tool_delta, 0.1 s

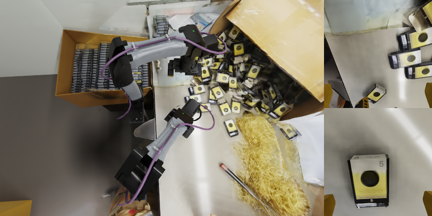R 87 780 113, 7 100 6, 76 -1 -64, 89. L 100 648 328, 1 100 0, 100 -1 -4, 93. Camera 837, 0 97 25, 100 0 0

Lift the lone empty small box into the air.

R503495499501500499499 L494497495502499500501
